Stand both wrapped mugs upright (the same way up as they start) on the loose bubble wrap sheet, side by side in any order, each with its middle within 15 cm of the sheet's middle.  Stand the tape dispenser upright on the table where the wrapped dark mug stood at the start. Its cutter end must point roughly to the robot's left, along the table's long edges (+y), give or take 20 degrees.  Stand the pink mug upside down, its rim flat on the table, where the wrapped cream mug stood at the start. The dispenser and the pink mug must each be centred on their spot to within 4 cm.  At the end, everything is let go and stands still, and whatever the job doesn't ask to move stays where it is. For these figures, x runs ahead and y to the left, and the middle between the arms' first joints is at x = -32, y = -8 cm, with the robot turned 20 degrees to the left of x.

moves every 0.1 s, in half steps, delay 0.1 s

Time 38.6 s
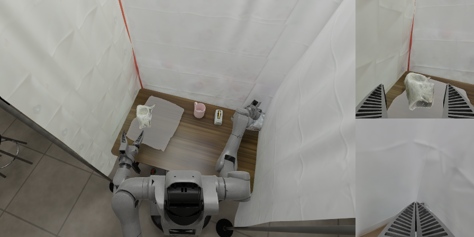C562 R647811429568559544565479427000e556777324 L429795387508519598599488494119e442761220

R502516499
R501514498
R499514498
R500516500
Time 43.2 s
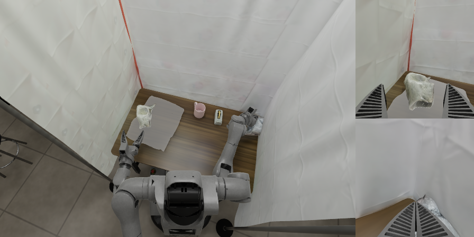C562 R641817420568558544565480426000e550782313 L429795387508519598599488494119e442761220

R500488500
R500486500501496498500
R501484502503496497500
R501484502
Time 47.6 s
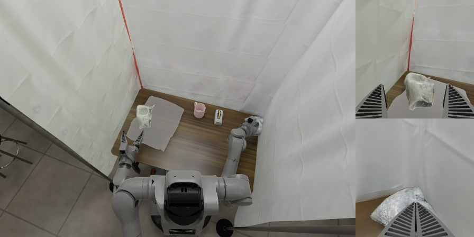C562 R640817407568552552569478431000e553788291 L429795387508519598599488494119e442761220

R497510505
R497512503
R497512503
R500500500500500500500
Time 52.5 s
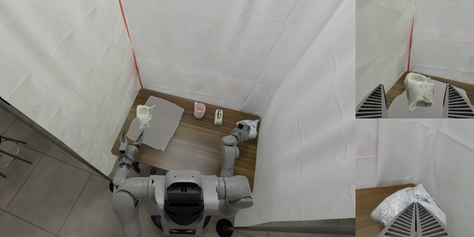C562 R624817400565550557574476437000e549788276 L429795387508519598599488494119e442761220

R491502498498498501500
R489502497
R485502498498496501500
R491502498
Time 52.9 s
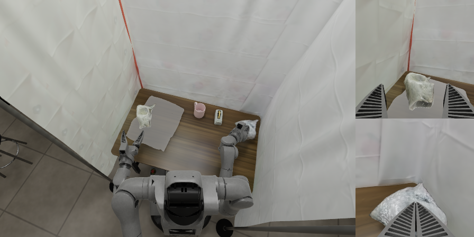C562 R622817400564551558575476438000e549788275 L429795387508519598599488494119e442761220

R491502498
R487502497
R485502498498496499500
R491502498
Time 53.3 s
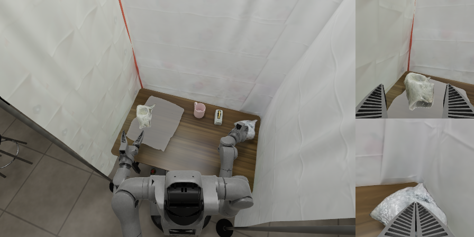C562 R620817400564551558575475439000e548788275 L429795387508519598599488494119e442761220

R491502498e489498497
R487502497e485496498
R482502497
R489502499
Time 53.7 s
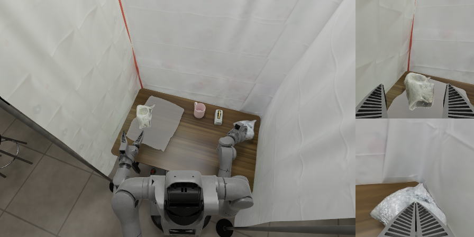C562 R618817399563551558576474440000e547788274 L429795387508519598599488494119e442761220

R491502498498498501500
R489502497
R487502497498496501500
R491502498
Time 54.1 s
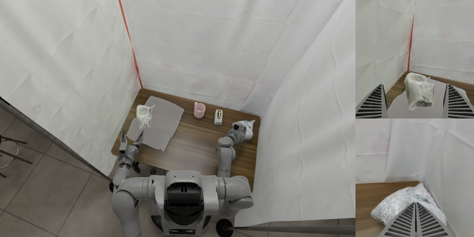C562 R616817399563551559576474441000e547788273 L429795387508519598599488494119e442761220

R489502499
R485502498498498501500
R485502498
R491502498
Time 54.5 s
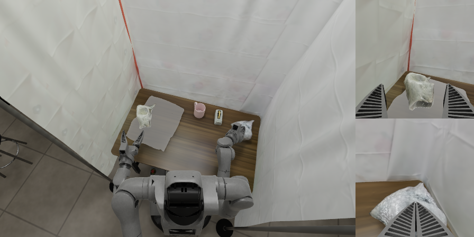C562 R614817398562552559577474442000e546788272 L429795387508519598599488494119e442761220

R491502498498498499500
R489502497
R486502496498496501500
R491502496
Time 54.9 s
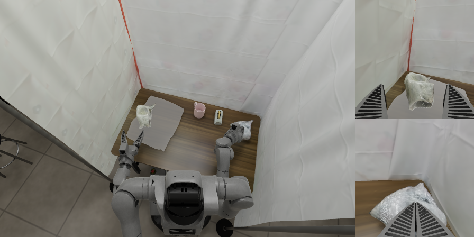C562 R613817398562552559577472443000e546787272 L429795387508519598599488494119e442761220

R489502499
R485502500498498501500
R483502499
R489502499
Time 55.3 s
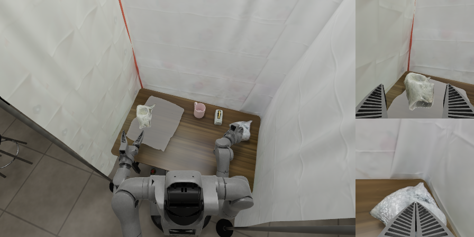C562 R611817397561552559578472444000e546787271 L429795387508519598599488494119e442761220

R490502501498498501500
R487502499
R485502498498496499500
R489502499
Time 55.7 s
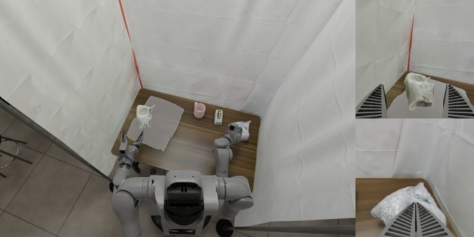C562 R609817397561553559578471445000e545787271 L429795387508519598599488494119e442761220

R491502498e490496494
R487502497e486496496
R487502497
R494502500
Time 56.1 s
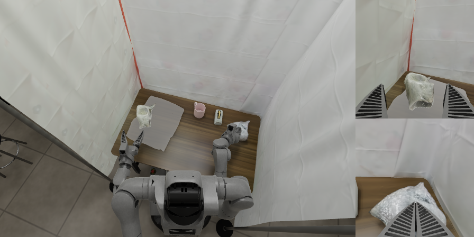C562 R607817397561553560579471446000e544787270 L429795387508519598599488494119e442761220

hold
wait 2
R498496501501498502500
R498488501503498503500
R498476499507496509514
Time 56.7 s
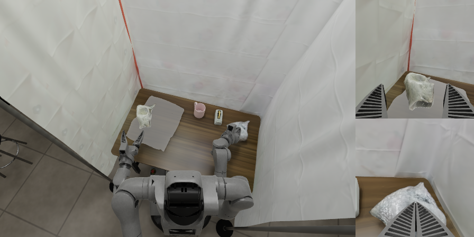C562 R606817397560553560579471446000e544787270 L429795387508519598599488494119e442761220

R503464497512494511508
R506458492517492516523
R507460488520490519516
R510464485522488521538
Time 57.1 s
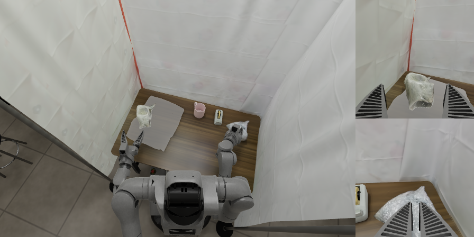C562 R606811396551553567584484449018e546786265 L429795387508519598599488494119e442761220

R512470482523486523530
R507480475523486523540
R504486470524488525530e521470411
R498506457524494525540e507452392
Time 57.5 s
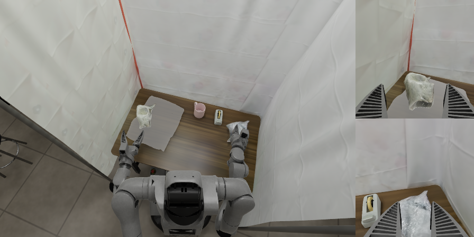C562 R607807393535549580590506457068e549783252 L429795387508519598599488494119e442761220

R496520449522498521528
R499524459514500513514
R502522464508502508516
R497514474508502508515e502470456
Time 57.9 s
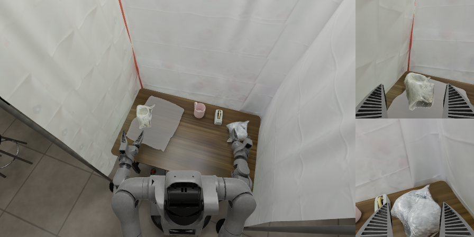C562 R605810386527542587589523461104e548774236 L429795387508519598599488494119e442761220

R493516477508502508508e509470458
R496512480505502505500
R496508485505500505500
R495504491505500505500
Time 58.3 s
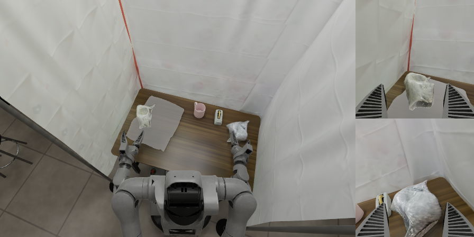C562 R604813381527539588587529461114e548769229 L429795387508519598599488494119e442761220

R498504492505502503505e515486481
R496502493505502503505e521486479
R497502490
R498502492503500503500
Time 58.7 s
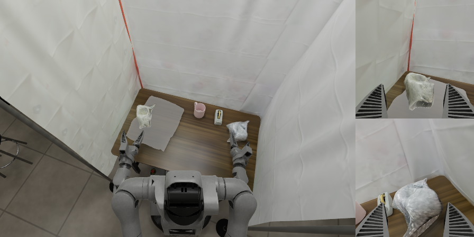C562 R603815379526538589586532461118e549767226 L429795387508519598599488494119e442761220

hold
R502496499
R504494501e511498495
R504494501e511498495
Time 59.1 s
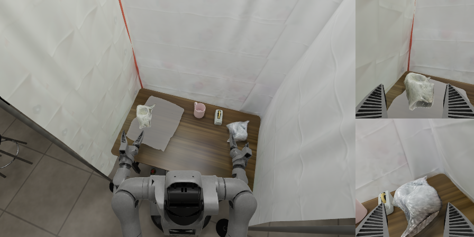C562 R603816378526538589586534461118e549766225 L429795387508519598599488494119e442761220

R503494503
R501494504
R501494504
R501494502
R501496502
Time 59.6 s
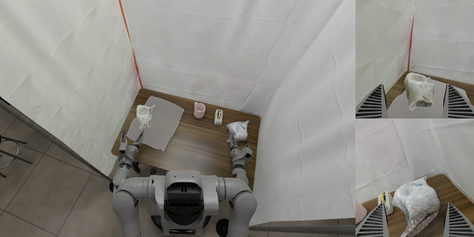C562 R603815378526537589586533461118e550766225 L429795387508519598599488494119e442761220

hold
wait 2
R503512510498502501500
R506524521496502501500
R506536529494500502500
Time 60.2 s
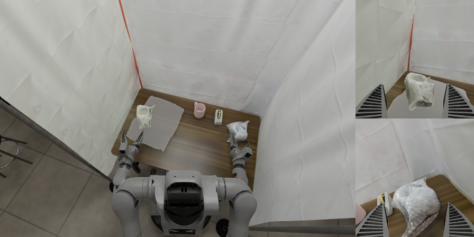C562 R604816379527538589585533460118e551767226 L429795387508519598599488494119e442761220

R509536531492500502500
R511532526492500502500
R510524522
R509520518496500499500
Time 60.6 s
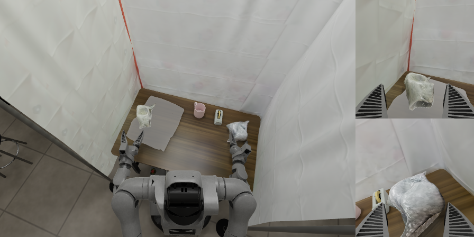C562 R604823385526542587585533459118e553773232 L429795387508519598599488494119e442761220

R509514510
R508510508
R508514506
R508514506496502501500
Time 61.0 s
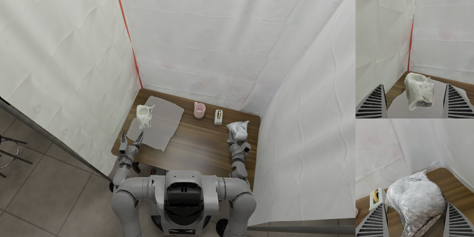C562 R605825387526543587585533459118e554775235 L429795387508519598599488494119e442761220

R508510506
R506510507e513508509
R508510506e515506508
R505508505498500499500
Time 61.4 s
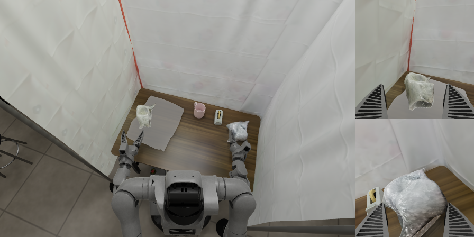C562 R606827389526544586584533457118e555776237 L429795387508519598599488494119e442761220

R501504504498500501460
R498504501498498501460
R500502500500498500460
R502502499500500500460
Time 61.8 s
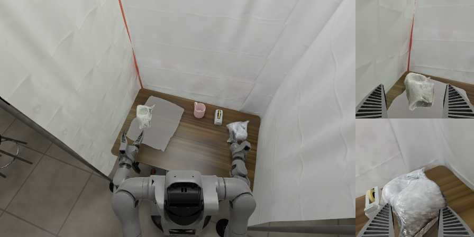C562 R606828389526545586584533458094e556777237 L429795387508519598599488494119e442761220

R503502497499500498460
R504502499499500498460
R504502499
R504502499
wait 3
R498492499
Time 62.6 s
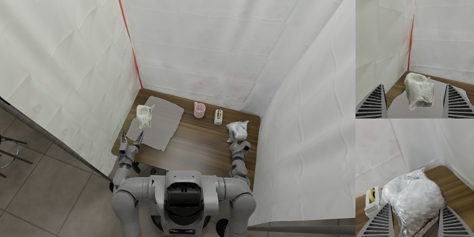C562 R606828389526545586585532458094e556777237 L429795387508519598599488494119e442761220

R496484499
R489466499
R483454499
R484460501
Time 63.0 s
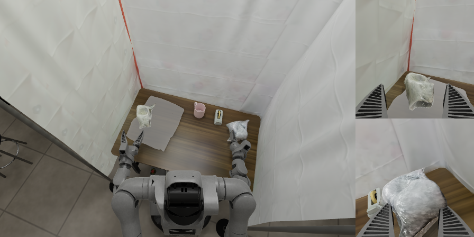C562 R605823389526545585585531458094e556777237 L429795387508519598599488494119e442761220

R487472499
R492486500
R494494500
R496498499
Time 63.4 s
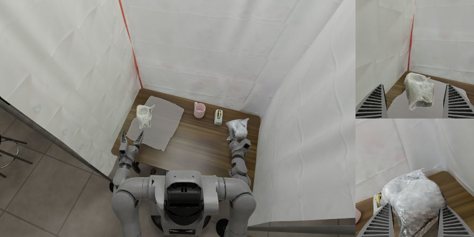C562 R604819389526545586585531458093e555776237 L429795387508519598599488494119e442761220

R496498499
R496498499
R496498501
hold
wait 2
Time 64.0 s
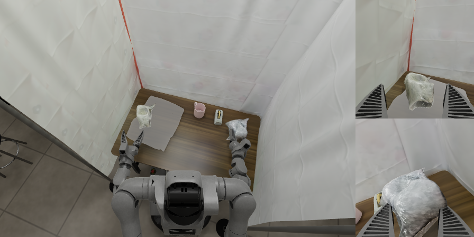C562 R603819389526545586585532458093e555776236 L429795387508519598599488494119e442761220

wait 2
R490498501499500498490
R480496502499500496490
R452492505501498487490
R435488506501496481490
R453488503501496487490
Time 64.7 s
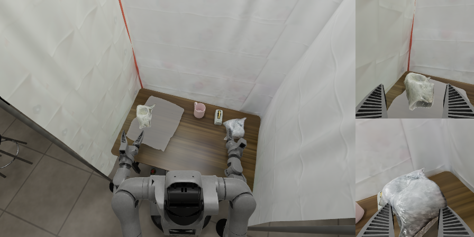C562 R597818390528544586587527458093e554775235 L429795387508519598599488494119e442761220

R457488502501498487490
R441486504501496483490
R427486508501494483490
R459492503499498490490
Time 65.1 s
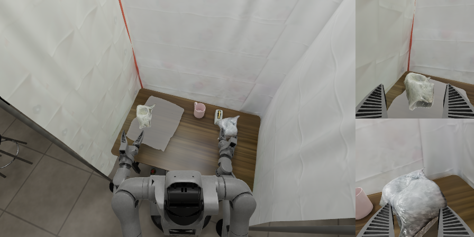C562 R585815391530541586590518461093e552773233 L429795387508519598599488494119e442761220

R457494508501494496490
R439490513501490496490
R425488513500486494490
R455492509501492496490
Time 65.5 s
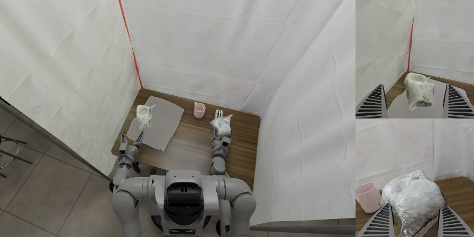C562 R574815392527540588593514465093e552773232 L429795387508519598599488494119e442761220

R456492513501488502490
R438492515502482506490
R418492519500478508490
R447496513500486506490
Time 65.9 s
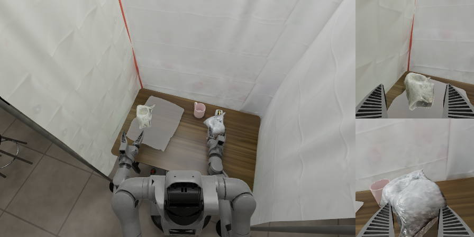C562 R564814394518540590595516474093e554774233 L429795387508519598599488494119e442761220

R447494513500486508490
R432494515501480510490
R422492520501478512490e522516521
R454494513500486506490
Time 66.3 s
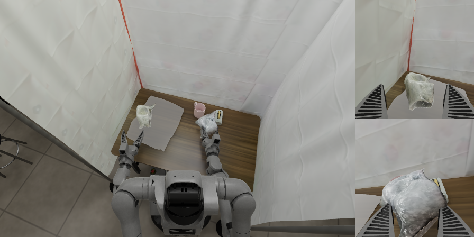C562 R552813396505541591596522485093e556775235 L429795387508519598599488494119e442761220

R454494513500486506490
R436494516501480510490
R427492521501478512490
R456498514500486506490
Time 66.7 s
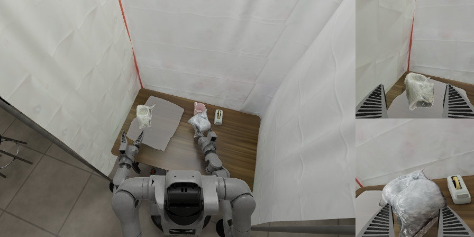C562 R540813399491542590596529496093e558778239 L429795387508519598599488494119e442761220

R456498514499488504490
R439500519500484506490
R423498522500480508490
R448498515502486506490
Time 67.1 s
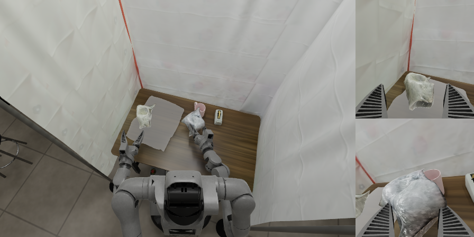C562 R530813402480542589594533505093e559781244 L429795387508519598599488494119e442761220

R451502518501490502490
R436506522499488502490
R427506529499488502490
R454500521500492500490
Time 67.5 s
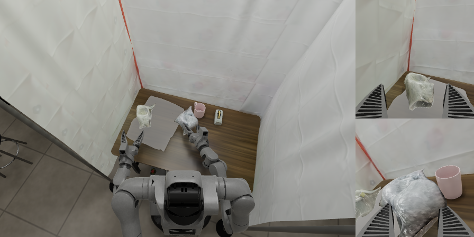C562 R519814406472542586593535513093e558784251 L429795387508519598599488494119e442761220

R455502523499494498490
R444508528499494498490
R431510534499492498490
R459504524501494498490
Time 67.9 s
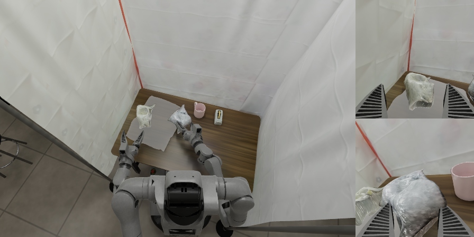C562 R508816410468543584592535517093e555786258 L429795387508519598599488494119e442761220

R459504524501494496490
R446510528499494496490
R440510531499494498490
R460504526501496498490
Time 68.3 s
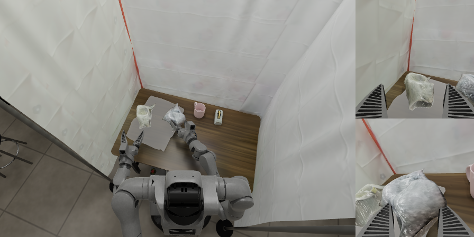C562 R498818414465544583592534520093e552788265 L429795387508519598599488494119e442761220

R466504520501496498490
R470502519
R471502516501496498490
R477500515
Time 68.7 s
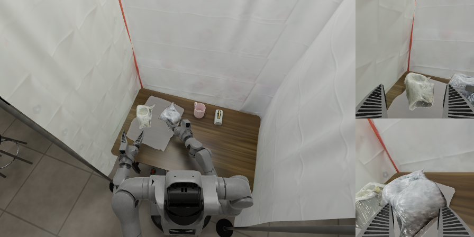C562 R492820418464545582592533522093e550788271 L429795387508519598599488494119e442761220

R480502512
R482502509
R488498508
R490498507
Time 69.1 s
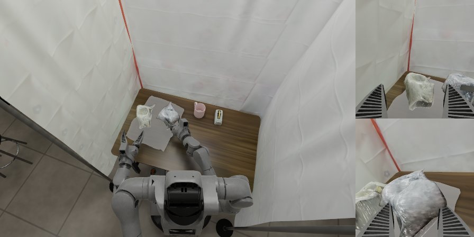C562 R488820419463545581592533523093e548788273 L429795387508519598599488494119e442761220

R490500507
R488502508502498499490e504502513
R488500508e504502513
R491500505
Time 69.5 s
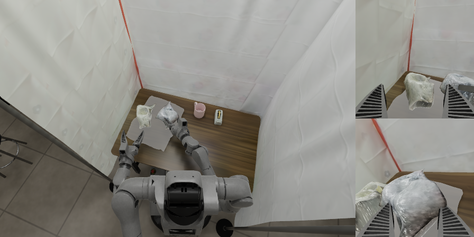C562 R487821420463545581592532524092e548788274 L429795387508519598599488494119e442761220

R492498502
R494498502
R494496502
R494496500
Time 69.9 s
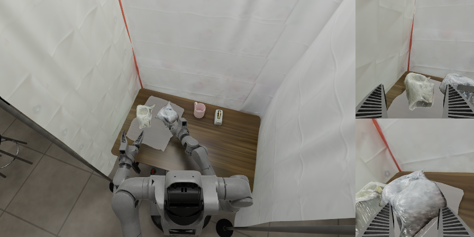C562 R486821421463545581592532524092e548788275 L429795387508519598599488494119e442761220

R496498499
hold
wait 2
R500508500
R500516500
